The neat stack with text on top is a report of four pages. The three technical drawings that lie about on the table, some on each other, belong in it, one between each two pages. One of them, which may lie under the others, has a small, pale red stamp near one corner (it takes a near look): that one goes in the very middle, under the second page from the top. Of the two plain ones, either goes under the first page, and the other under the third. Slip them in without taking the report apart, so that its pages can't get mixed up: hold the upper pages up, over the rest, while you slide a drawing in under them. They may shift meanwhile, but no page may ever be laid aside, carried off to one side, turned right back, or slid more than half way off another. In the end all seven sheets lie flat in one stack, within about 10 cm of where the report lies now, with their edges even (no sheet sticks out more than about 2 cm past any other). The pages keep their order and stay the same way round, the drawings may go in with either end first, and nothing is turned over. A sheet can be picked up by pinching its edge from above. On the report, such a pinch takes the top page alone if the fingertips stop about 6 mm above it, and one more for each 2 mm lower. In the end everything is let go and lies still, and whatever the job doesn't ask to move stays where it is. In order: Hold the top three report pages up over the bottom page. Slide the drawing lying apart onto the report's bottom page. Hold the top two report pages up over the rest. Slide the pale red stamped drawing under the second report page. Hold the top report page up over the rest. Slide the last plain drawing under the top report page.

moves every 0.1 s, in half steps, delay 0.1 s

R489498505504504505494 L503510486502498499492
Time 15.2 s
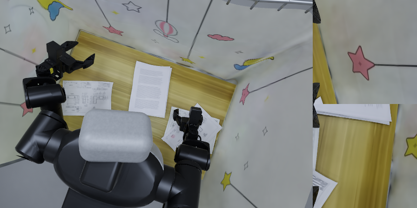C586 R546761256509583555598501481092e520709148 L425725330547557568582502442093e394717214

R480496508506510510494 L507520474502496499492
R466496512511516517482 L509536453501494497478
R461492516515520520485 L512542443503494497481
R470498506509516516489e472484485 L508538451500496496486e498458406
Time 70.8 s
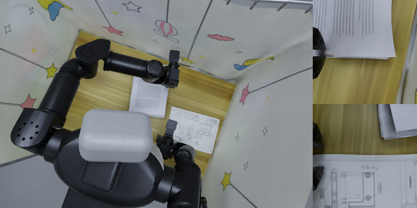C586 R515784216502600509596501471032e537701140 L521767290499600500599501484009e439677295

L463400509
L452404509
L447420508
L450432510
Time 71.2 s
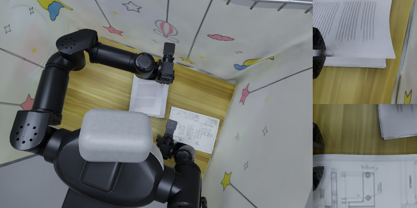C586 R515784216502600509596501471032e537701140 L513748291500600500599500484009e429670301

L460454508
L470466506e470462512
L485484500e486470508
L493494505
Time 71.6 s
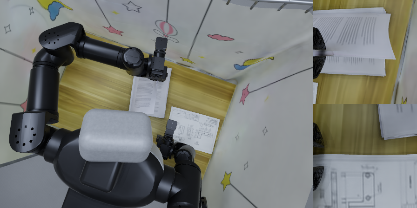C586 R515784216502600509596501471032e537701140 L505739292500600500599500484009e421664303

L497504499
hold
hold
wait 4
R500500500500500500468
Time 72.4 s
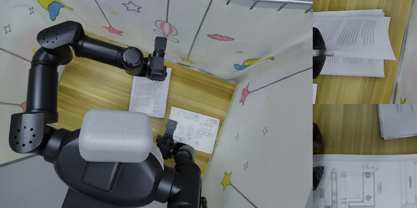C586 R515784216502600509596501471032e537701140 L505739293500600500599500484009e420663304

R500500500500500500468
R500500500500500500477
R500500500500500500492
R500500500500500500492
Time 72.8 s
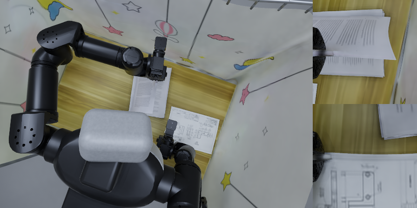C586 R515784216502600509596501471009e537700140 L505739293500600500599500484009e420663304

R500500500500500500492
R501488508506500498492
R503476514511500495492
R499468524516492496492
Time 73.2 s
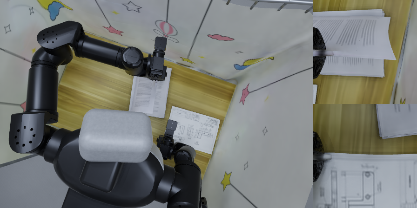C586 R516783217504599511596500471009e538700139 L505739293500600500599500484009e420663304

R495466530518484497492
R490478534512472497492
R485490532504464498492
R484498541500462500492
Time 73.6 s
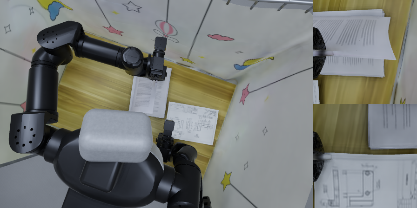C586 R515778222503598520599500485009e543699141 L505739293500600500599500484009e420663304

R487500542500464500492e555538577
R487502542498464501492e561534587
R489506532493462499492
R491506530493462499492
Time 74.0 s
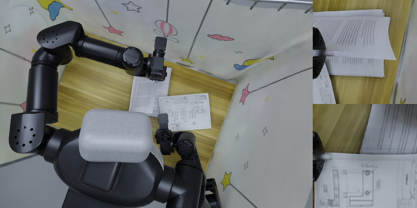C586 R512778228498598518599500511009e552707155 L505739293500600500599500484009e420663304

R492504527495462498492e553514593
R493504520495462498492e563500591
R497506514494462496492
R496506512496462495492
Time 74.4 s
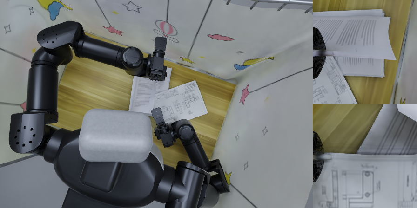C586 R510779232495599511593501537009e560710173 L505739293500600500599500484009e420663304

R494504513496462495492e537492586
R492502512497462497492e541484585
R498500512499460498492
R498500512499460498492
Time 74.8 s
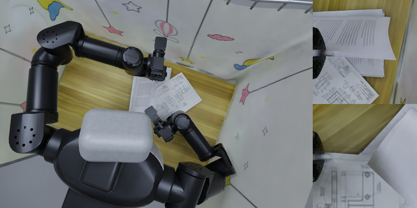C586 R509780234494600507580501560009e567708189 L505739293500600500599500484009e420663304

R502500514501460497492
R502500514503460497492
R502496516504460498492
R503496518502460499492e528450579
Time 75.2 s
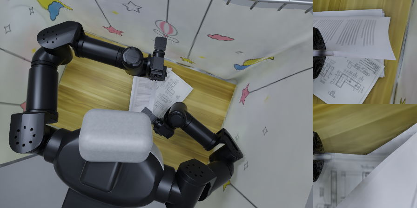C586 R508781236492600505562501579009e573702204 L505739293500600500599500484009e420663304

R507496523501460497492
R508496525501460497492
R504496526502460499492
R506496526504464498492e519428574
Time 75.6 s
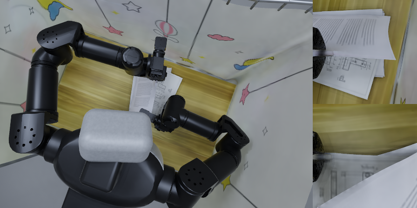C586 R508781240491600502538501592009e577693218 L505739293500600500599500484009e420663304

R509498522504472498492e513426570
R516500517501476497492
R514500514500484496492
R508498510501492497492
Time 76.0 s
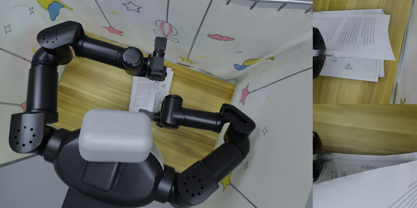C586 R509780244491600502521500598009e579681229 L505739293500600500599500484009e420663304

R505500507e501472523
R506500509500496500492e502468525
R511500511
R509500511
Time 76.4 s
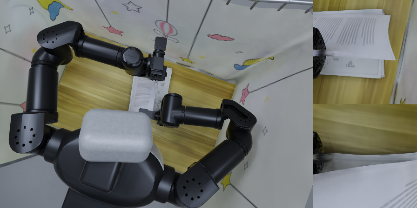C586 R509780246490600502518500598009e579677233 L505739293500600500599500484009e420663304

R505500507
R503500503e496486512
Re496488512
R504500500
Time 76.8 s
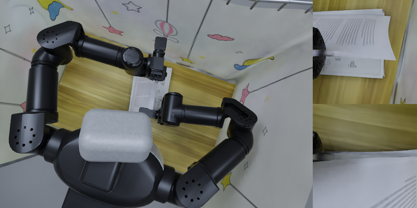C586 R510780247490600502517500598009e579675234 L505739293500600500599500484009e420663304

hold
hold
hold
hold
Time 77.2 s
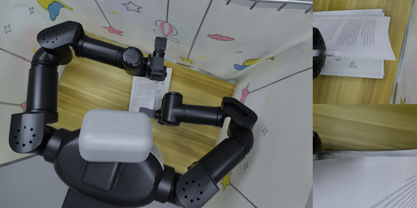C586 R510780247491600502517500599009e579674235 L505739293500600500599500484009e420663304

hold
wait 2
R500500500500498500520
R500500500500498500520
R500500500500500500517
